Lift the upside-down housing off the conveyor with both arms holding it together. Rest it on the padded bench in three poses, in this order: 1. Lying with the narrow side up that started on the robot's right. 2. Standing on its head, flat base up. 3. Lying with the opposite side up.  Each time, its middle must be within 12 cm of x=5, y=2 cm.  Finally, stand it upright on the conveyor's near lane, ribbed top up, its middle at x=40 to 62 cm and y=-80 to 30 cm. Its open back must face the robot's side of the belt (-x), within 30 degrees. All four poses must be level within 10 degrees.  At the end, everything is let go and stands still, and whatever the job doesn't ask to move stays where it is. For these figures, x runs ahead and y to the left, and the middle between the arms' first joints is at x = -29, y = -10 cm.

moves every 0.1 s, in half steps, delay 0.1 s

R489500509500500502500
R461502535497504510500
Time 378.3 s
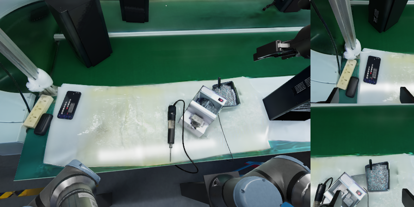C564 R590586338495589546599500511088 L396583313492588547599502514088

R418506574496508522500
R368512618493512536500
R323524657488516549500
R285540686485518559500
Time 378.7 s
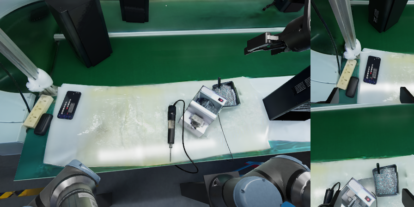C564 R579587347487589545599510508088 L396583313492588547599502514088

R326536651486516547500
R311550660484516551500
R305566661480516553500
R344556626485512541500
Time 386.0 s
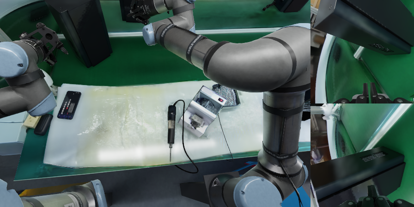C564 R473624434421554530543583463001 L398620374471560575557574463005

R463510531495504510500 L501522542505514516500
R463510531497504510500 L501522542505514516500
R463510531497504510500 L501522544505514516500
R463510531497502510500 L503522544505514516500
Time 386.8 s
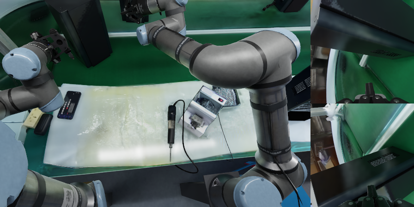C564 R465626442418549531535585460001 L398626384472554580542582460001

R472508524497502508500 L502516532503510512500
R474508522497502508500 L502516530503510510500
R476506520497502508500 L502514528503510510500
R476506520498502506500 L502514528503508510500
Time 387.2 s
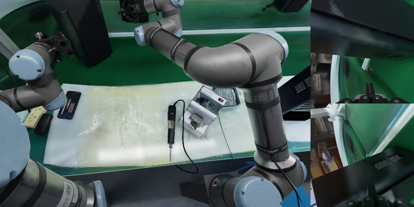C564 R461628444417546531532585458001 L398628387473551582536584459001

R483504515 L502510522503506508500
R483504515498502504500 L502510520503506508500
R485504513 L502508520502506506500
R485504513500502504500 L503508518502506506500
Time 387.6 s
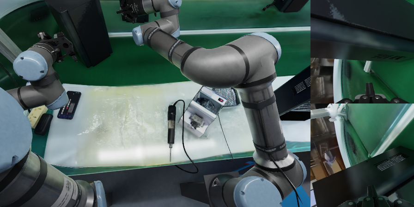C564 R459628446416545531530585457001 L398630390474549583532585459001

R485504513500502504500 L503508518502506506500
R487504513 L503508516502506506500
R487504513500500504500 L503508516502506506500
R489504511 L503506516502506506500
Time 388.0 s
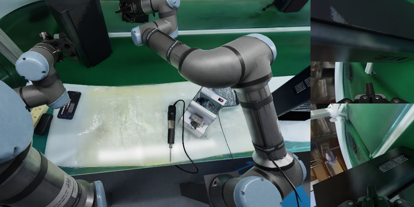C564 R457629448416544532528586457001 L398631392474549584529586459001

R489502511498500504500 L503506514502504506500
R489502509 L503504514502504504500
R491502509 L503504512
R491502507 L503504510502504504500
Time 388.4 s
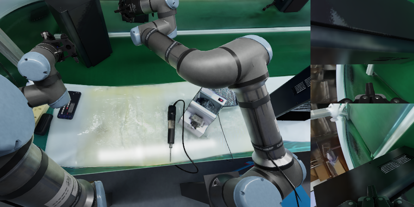C564 R456629449415543531527586456001 L398632393475548584527587459001

R491502507500502502500 L503504510
R492502505 L503504510
R494502506 L501502510
R493502508500502502500 L501502510502502504500
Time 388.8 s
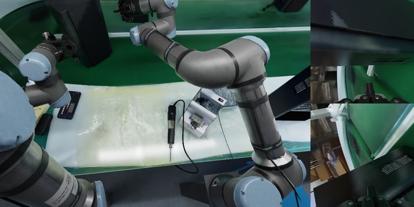C564 R455629449415542532526586456001 L398633394475547585525588459001

R493502508 L501502508
R493502508 L503502508
R493502508500500502500 L501502508502504504500
R494502506 L501504508
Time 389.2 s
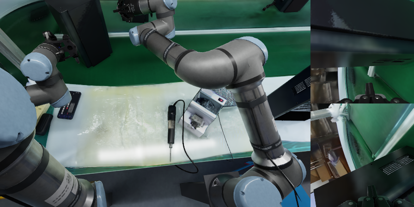C564 R454630450415542532526586456001 L398633395475546585524588459001

R494502506 L501504508
R494502506500500504500 L501504508
R496502506 L499502508
R498500504 L500500506
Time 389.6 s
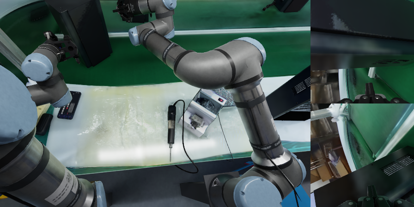C564 R454630451415541532525586455001 L399634396476546585522588459001

L500500504
hold
hold
hold
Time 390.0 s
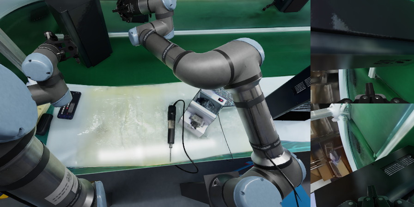C564 R453630451414540532524586455001 L398634397476546586522588459001

R496502504 L500500506
R492504503 L499504512
R484508505 L499506516
R478510504 L498508520
R470512504 L498512524
R466514503500502498500 L496514528
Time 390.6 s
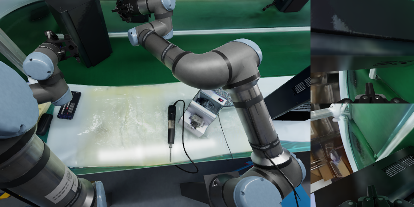C564 R452631452414540532524586456001 L398634399476546586522589459001

R464516503500504498500 L496516530
R462518503502506498500 L496516532
R460518501502508498500 L496516532500502500500
R460518501504510498500 L498516532
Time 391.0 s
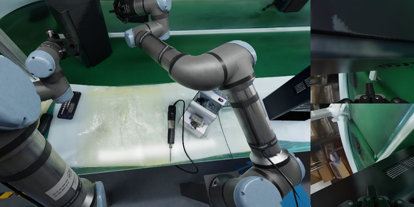C564 R447633452415540534523586455001 L398636402476546586522589459001

R460518503504508498500 L497516534
R460518503504508498500 L497516534
R460518505 L497516534
R461516505500502500500 L498514532
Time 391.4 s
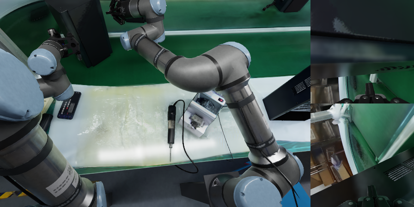C564 R443635453416540537522587456001 L397638406477546586521589459001

R467512505 L498512524
R469512506498496500500 L496512522
R471512506498494500500 L496510520
R473510506496494500500 L496510520
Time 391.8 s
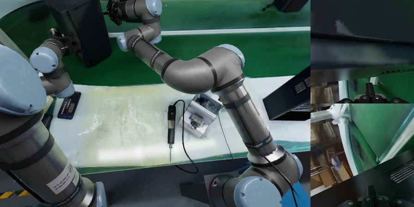C564 R439636454416540537522587456001 L397639410477545586521589459001

R478508502498494500500 L499508514
R480508502496494500500 L499508514
R482506503496492500500 L499508512
R484506503496492500500 L499508510
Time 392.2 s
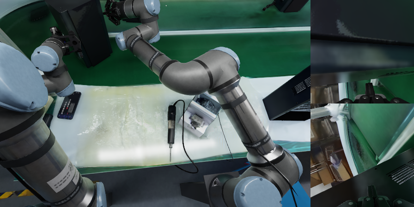C564 R437637454415540535523587455001 L396640411477545586521589459001

R484506501498494500500 L501506510
R488504499 L503506512
R490504497 L503504510
R490502495 L505504508
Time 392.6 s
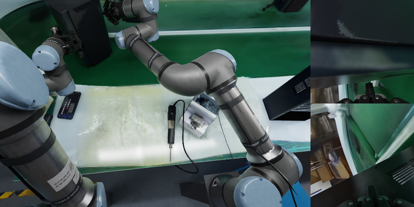C564 R435637455414540532524586455001 L397641413477545586521589459001

R489502493 L506504506
R489502491 L506502504
R489502491 L506502504
R490502493 L506502502
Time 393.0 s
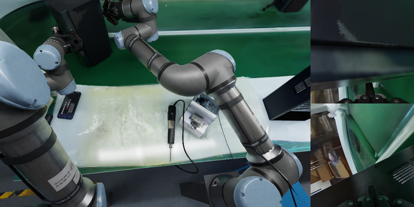C564 R434637454414540532524586455001 L397641414477545586521589459001

R493502491 L506502500
R493500491500498500500 L506502500
R491498491 L506502500
R489496489 L506502500
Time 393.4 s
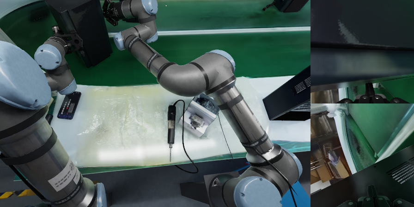C564 R434638454414541532524586455001 L397641414476545586521589459001

R489496489 L508500501
R487496487 L508500501
R485496487500496500500 L510500503
R483496485 L510500503500502500500
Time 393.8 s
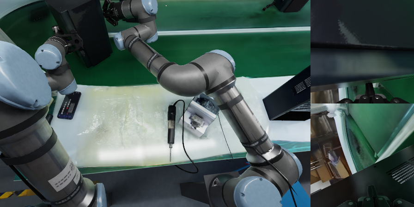C564 R434638454414541532524586455001 L397641414476545586521589459001

R483496483 L512500503
R481496482 L512500503
R481496482 L514500503
R481496482 L514500503
R481496482 L514500503
R481496482 L514500503
R481496482 L514500503
R481496482 L514500503
R481496482 L514500503
R481496482 L514500503
R481496482 L514500503
R481496482 L514500503
R481496482 L514500503
R481496482 L514500501
R481496482 L514500501
R481496482 L514500503
R479496480 L514500503
R479496480 L516500505
R479488480500494502500 L516496505
R479482480500494502500 L516490505502504500500
R477476480500494502500 L516486505
R477472480500494502500 L516480505
R479468480500494502500 L516476505
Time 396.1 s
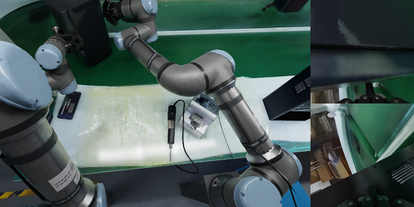C564 R434637454414540532524586455001 L397641414476545586521589459000

R480470478 L516472505
R481476481 L515478507
R481480481 L515482507
R481480481 L515486509
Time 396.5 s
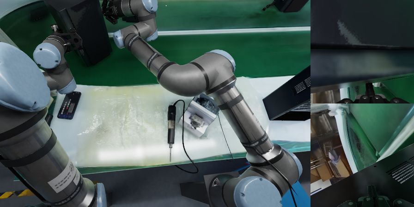C564 R433635454414540532524586455001 L397639414476545586521589459000

R481486481 L515486507
R481490481 L518488505
R481490481 L518490505
R481490481 L518492505
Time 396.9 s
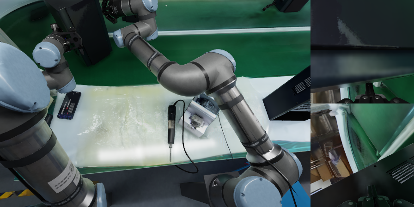C564 R433635454414540532524586455001 L397638414476545586521589459000

R481490481 L517494507
R481490481 L518494505
R481490481 L518494505
R481490481 L518494505
R481490481 L518494505
R479490480 L517494507
R479490480 L517494507
R481490481 L517494507
R481490481 L517494507
R481490481 L518494505
R479490480 L518494505
R482488479 L518492505
R484488475 L518490503502506498500
R491484467500500502500 L520486498502508498500
R497478460500504502500 L523482494502510498500
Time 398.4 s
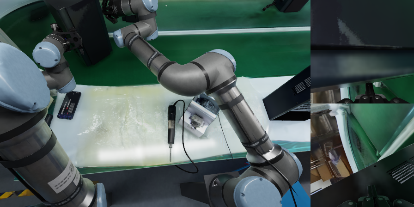C564 R434634453414540532524586455001 L397638414476545586521589459000

R502474452500506502500 L525478488502514498500
R504472446502508502500 L525478486502514500500
R504472442502508500500 L523476484500514500500
R500476450 L523480488500512500500
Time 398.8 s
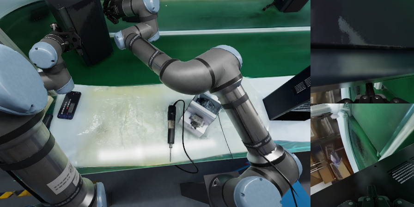C564 R437632450416540536522586454001 L399636412480545587519589459000

R500476450500506500500 L523480486500512500500
R502476448500506502500 L523480486500512498500
R502476446500506502500 L525480484502514498500
R502476446500506502500 L525480484502514498500
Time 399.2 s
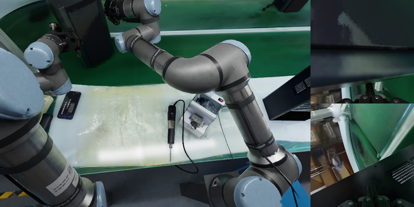C564 R439631447417540539520586454001 L400634410483545588517589458000

R504474444500506502500 L525480482502514500500
R504474442500508500500 L525480482500516500500
R504474442500508500500 L525478482500516500500
R502476444500508500500 L523480482500516500500
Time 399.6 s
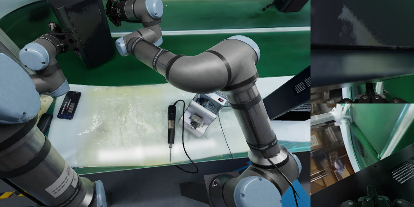C564 R443629443419540543518586453001 L401632408488545589515589457000

R504476444500508502500 L525480482500516498500
R504478442500508502500 L526480480502514498500
R504476442500508502500 L526480480502514498500
R504478442500508502500 L525482482502514500500
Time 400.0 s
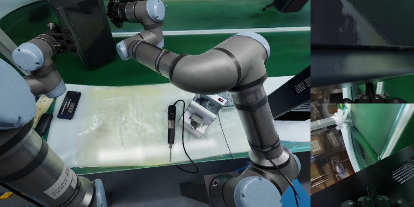C564 R446627439421540547515586452001 L403630406492545589513589456000

R504478442500508500500 L525482482500514500500
R504478442500508500500 L526482480500516500500
R504480442500508500500 L526482480500516500500
R504480444500506502500 L526484480500516498500
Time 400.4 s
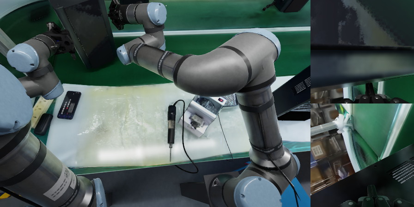C564 R449625434424540551513586451001 L404629404496545589511589456000

R504482444500508502500 L528484480500516498500
R504482442500508502500 L528486480500516498500
R506482442500508502500 L528486480502516498500
R506482444500508500500 L528486480502516500500
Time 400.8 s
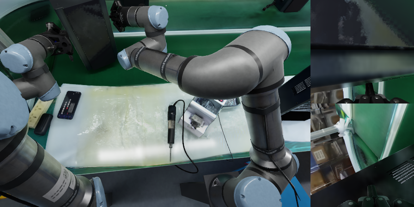C564 R452624430426540555510586450001 L406627402501545589509589455000

R506484444502508500500 L528488480502516500500
R506484444502508500500 L528488480500516500500
R508484442500508502500 L530488480500516500500
R506484444500508502500 L527488482500514498500
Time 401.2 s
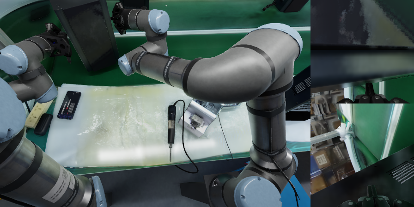C564 R454623426429540558508586450001 L407626400505545589506589455000

R508484444500508502500 L530488480500514498500
R508486444500508502500 L530488480500516498500
R508486444500510500500 L532488480500516498500
R508486446500508500500 L530488480502516498500
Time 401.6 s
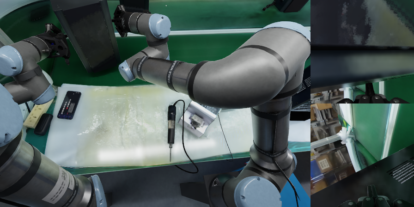C564 R458622420432540562505586450001 L409625397510545589504589454000

R508486446500508500500 L532490480502516498500
R510486447500508502500 L532490480502516500500
R510488445500510502500 L534490481500516500500
R510488447500508502500 L533490483500516500500
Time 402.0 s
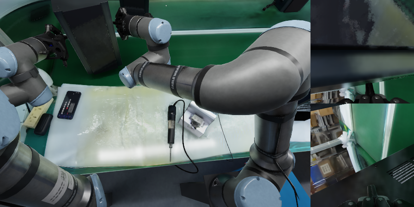C564 R460621415436540565503586449001 L411625395515545588501589454000

R510488447500510502500 L533490483500516498500
R512488447500508500500 L533490483500516498500
R512488445500510500500 L534490481500516498500
R510490447500508500500 L534492481500514498500
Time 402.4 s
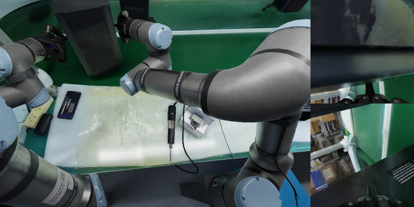C564 R463620410439540569500586449001 L413624393520545587499589454000

R512490447500508502500 L534492481500514498500
R512490447500510502500 L536492481500516498500
R512490447500510502500 L536492481502516498500
R510492449500510502500 L534494481502516498500
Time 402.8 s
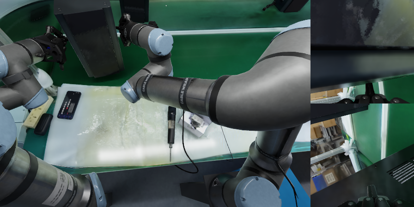C564 R466620406443540572497586449001 L415623390524545586497589454000

R512492449500510500500 L536494481502516500500
R512494449500508500500 L536494481500516500500
R512494447500510500500 L536494479500516500500
R512494449500508502500 L536494481500516498500
